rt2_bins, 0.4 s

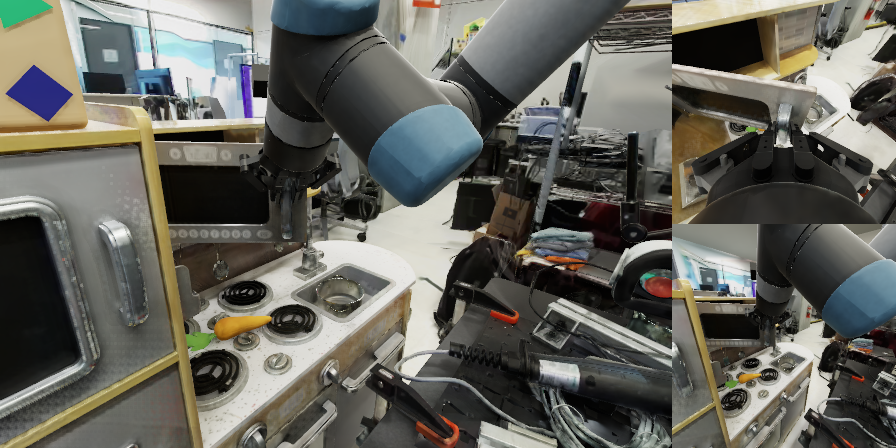R 566 90 342, 61 -37 -71, -52 -85 0, 18. Camera 198 403 473, 61 -71 -35, -75 -66 3

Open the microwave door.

0 125 132 128 130 128 125 254
